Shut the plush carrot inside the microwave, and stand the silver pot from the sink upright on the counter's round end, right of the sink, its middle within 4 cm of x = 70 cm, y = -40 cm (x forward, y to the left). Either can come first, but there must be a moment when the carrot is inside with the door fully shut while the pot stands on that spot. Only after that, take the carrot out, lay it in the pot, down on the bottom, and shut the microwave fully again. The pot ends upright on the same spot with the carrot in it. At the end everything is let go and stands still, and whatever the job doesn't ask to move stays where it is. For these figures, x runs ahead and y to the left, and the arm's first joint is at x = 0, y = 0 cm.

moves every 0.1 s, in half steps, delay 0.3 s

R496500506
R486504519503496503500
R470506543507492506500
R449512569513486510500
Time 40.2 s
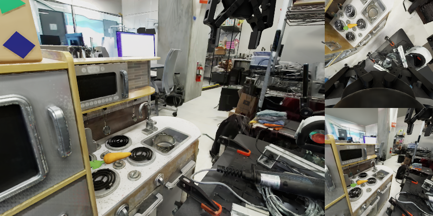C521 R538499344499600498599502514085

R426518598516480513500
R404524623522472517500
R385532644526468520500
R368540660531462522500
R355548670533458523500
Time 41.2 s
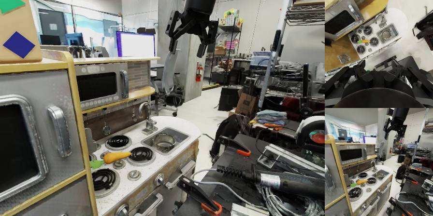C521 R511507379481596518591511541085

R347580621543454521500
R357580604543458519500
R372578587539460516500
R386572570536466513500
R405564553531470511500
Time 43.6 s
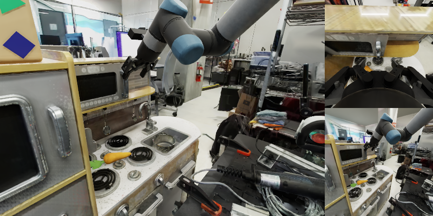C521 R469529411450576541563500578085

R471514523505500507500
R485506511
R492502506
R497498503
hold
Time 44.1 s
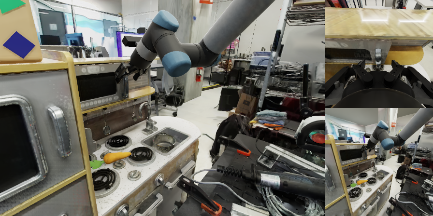C521 R461534418445571544563500578085

hold
hold
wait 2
R500500500500500500460
R500500500500500500460
R500500500500500500460
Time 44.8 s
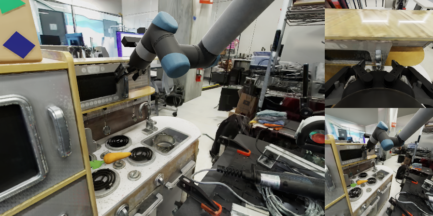C521 R460534418445571544563500578085

hold
R500500500500500500460
R500500500500500500460
R500500500500500500460
R500500500500500500460
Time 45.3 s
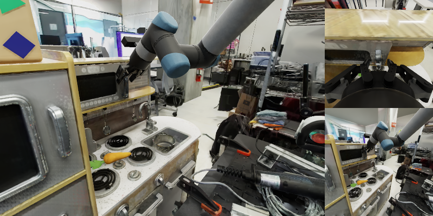C521 R460534418445571544563500578052

R500500500500500500463
R500500500500500500476
R505498496500500500483
R505498496500500500483
R505498496500500500483
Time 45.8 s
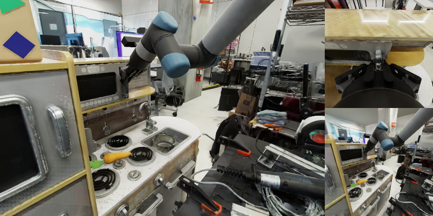C521 R460534418445571544563500578017

R505498496
R504498498
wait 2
R507498495500504500490
R511498491
R518498481500510500490
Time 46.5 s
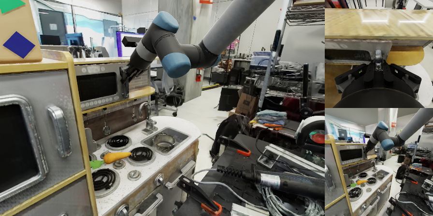C521 R461534418445571544563500578017

R522498475502512499490
R522498475502512499490
R525498472502514499490
R526498469500514500490
R526498469500514500490
R527498467500514500490
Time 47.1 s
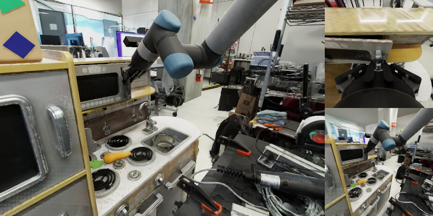C521 R463534415447571547566500575017

R526498465500516500490
R526498465500516500490
R526498463502516499490
R526498463502516499490
R526498463502514499490
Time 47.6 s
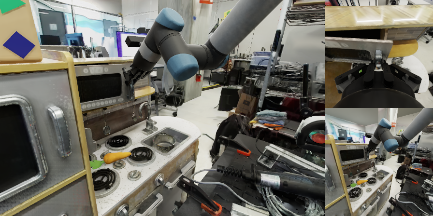C521 R467534410450571550571500570017

R525498461500516500490
R525498461500516500490
R523498462500516500490
R522498460500516500490
R520498461502516499490
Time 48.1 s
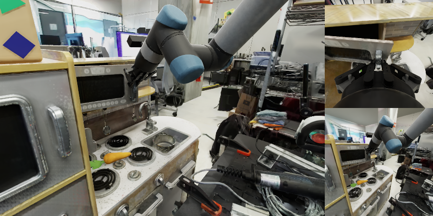C521 R471534404455571554576500564017

R520498461502516499490
R520498459502516499490
R520498459502516499490
R518498460500516500490
R518498460500516500490
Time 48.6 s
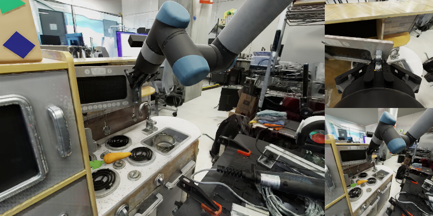C521 R474534398459571557581500558018

R517498458500516500490
R515498459500516500490
R514498457502516499490
R514498457502516499490
R514498457502516499490
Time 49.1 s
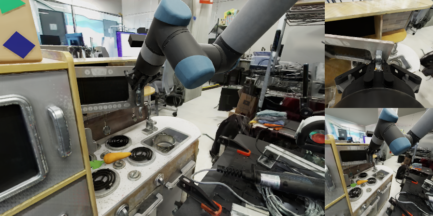C521 R477534391464571560586500552018

R512498456502516499490
R512498456500516500490
R512498456500516500490
R510498457500516500490
R509498455502516499490
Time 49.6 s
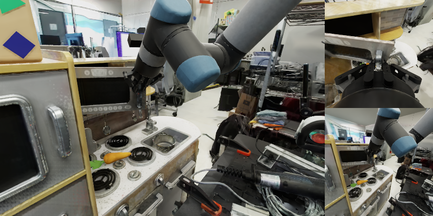C521 R479534385468571563589500545018

R508498458502514499490
R508498458502514499490
R506498458502514499490
R505498461502514499490
R505498465500512500490
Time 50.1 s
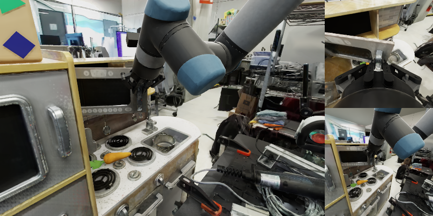C521 R480534378473571565593500538018

R504498468500512500490
R503498471500510500490
R502498473502510499490
R503498477502508499490
R502498480502508499490
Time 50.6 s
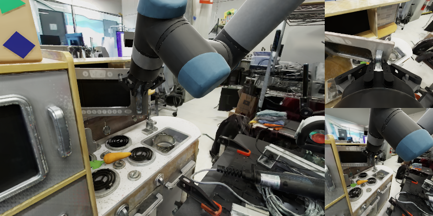C521 R480534372477571567595501532018

R502498480501508497490
R502498484501506497490
R502498484499506498490
R501498487
R502498488500506500490
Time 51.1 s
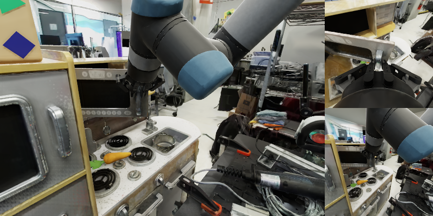C521 R480534369480571568596500528019

R502498490
R502498490
R501498493
R501498493502504499490
R501498493
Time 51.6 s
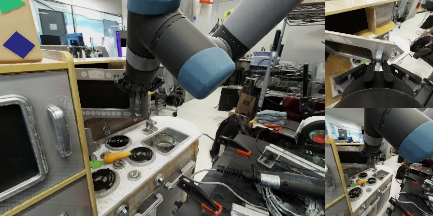C521 R480533366481571568597501526019

R501498493
R501498493501504497490
R501498493
R501498493
R501498493502504499490
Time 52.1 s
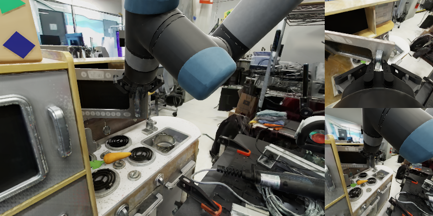C521 R480533365482571568597501525019

R501498493
R501498493502504499490
R502498495
hold
hold
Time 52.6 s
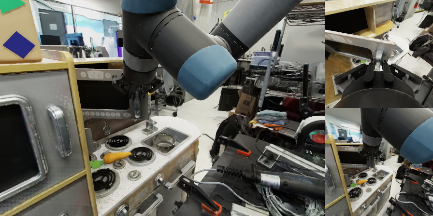C521 R480533364483571568597501524019

hold
hold
hold
R503498501501502497539
R503498501501502497539
R503498503501502497539
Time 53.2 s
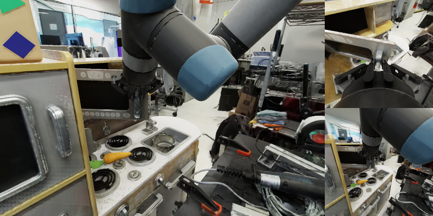C521 R480533363483571568597501523019

R503498503502502499539
R502498504502502499534
R501500502500502500519
hold
hold
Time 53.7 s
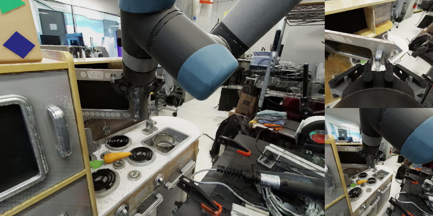C521 R481533363484571569597500523047

hold
hold
hold
hold
hold
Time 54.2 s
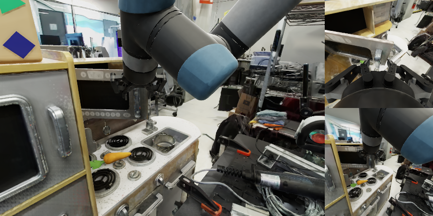C521 R481533363485571569598500522058

hold
R501500487496500502500
R503500477495500504500
R505500465492502508500
R506498458490502508500
R508498453489504509500
R508498451489504509500
R509500450487504510500
R509500450487504510500
R517500452482504514500
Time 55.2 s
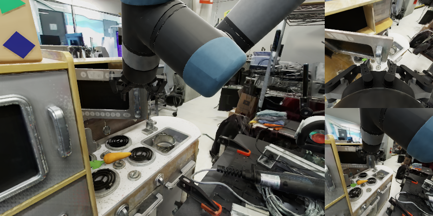C521 R481533359483573566598504521058

R523500456477506518500
R530502468471508523500
R536504483466510527500
R540506498465510530500
R542506508465510530500
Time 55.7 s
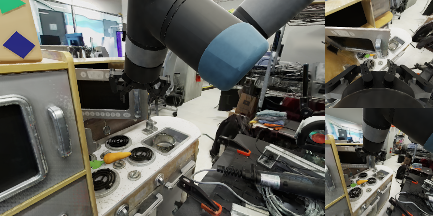C521 R482533352479577560598513518058

R543506514465510530500
R542506517464510528500
R543504519466510527500
R542504522466510527500
R542504522466510527500
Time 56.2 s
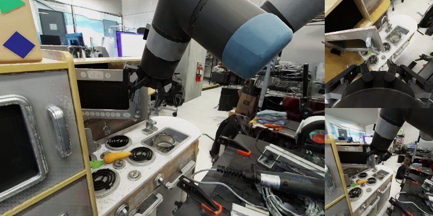C521 R487534352470583547595529509058

R542506522466512527500
R542506522465512530500
R541506520466510527500
R532504515473508522500
R531504513476508521500
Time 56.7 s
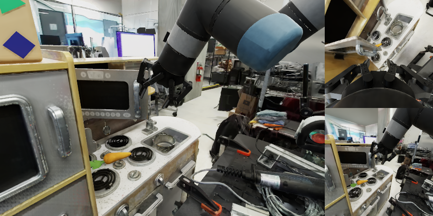C521 R493534355460585534590544498058

R530504514477506518500
R527504513479506517500
R527504513479506517500
R526504511479506517500
R524504510481506517500
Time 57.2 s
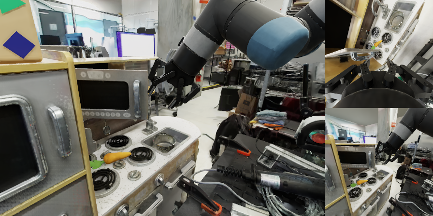C521 R498535358450583523583554486058

R523504508482506514500
R521504509484504513500
R518504507485504511500
R518502506487504510500
R516502506489504509500
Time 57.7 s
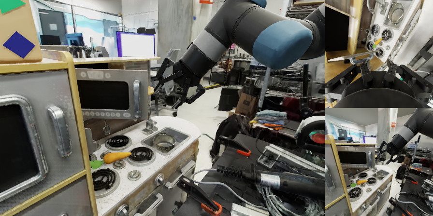C521 R501535360443581516578559478058

R515502505489504509500
R514504503490502508500
R512504502492502508500
R512504502492502506500
R510504502493502505500
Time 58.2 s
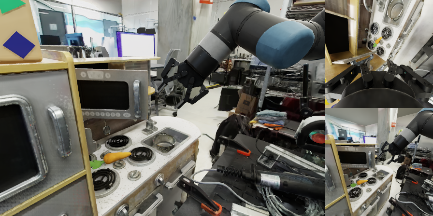C521 R503535362440579512574561473058

R509502501493502505500
R509502501493502505500
R509502501493502505500
R509502501493502505500
R509504501493502505500
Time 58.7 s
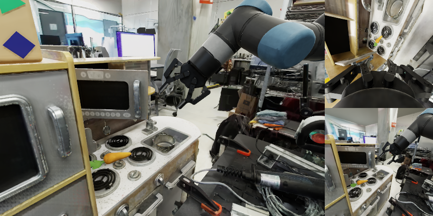C521 R505535362437577510572562470058

R509504501493502505500
R509504501493502505500
R509504501493502505500
R509504501493500505500
R509504501495500504500
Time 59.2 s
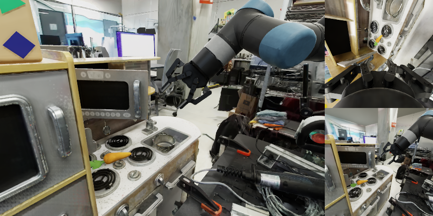C521 R506535363435576508570563467058

R506504500
R506504498
R504504498
R503504497
R503504497
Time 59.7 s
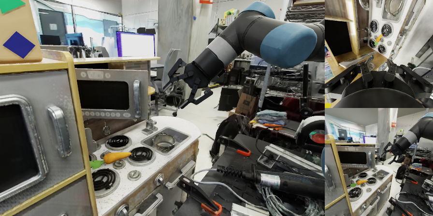C521 R506535363433574506568564465058

hold
hold
hold
hold
hold
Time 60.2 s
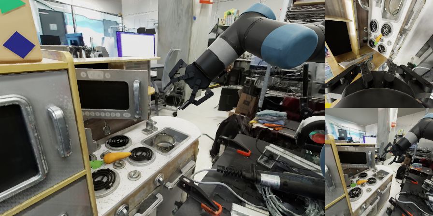C521 R507536363433574506568564464058

hold
R496498506498502501500
R487500516494506502500
R474502535486510504500
R454508556479516507500
R435518577470522511500
R414532595460528513500
R398550608452532514500
R381572615443536515500
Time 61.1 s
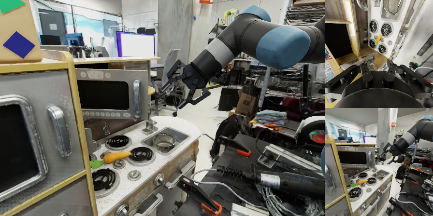C521 R505536366432574505566563459058

R370598618439538515500
R361624613435540515500
R356648602430540514500
R356668587429538512500
R361684567429536511500
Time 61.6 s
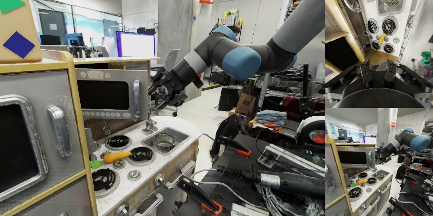C521 R490544382428569499552554434058

R370694546430534508500
R382696528433530506500
R396688511439526504500
R412672498447522503500
R432644492455518502500
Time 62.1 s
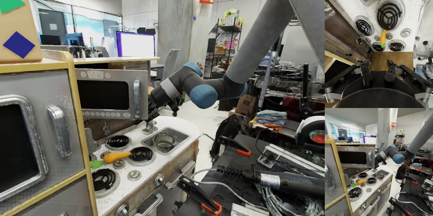C521 R469568395422562490534528410058

R451610488468514501500
R469574489478508500500
R482546493487504501500
R490526496494502500500
R495514498
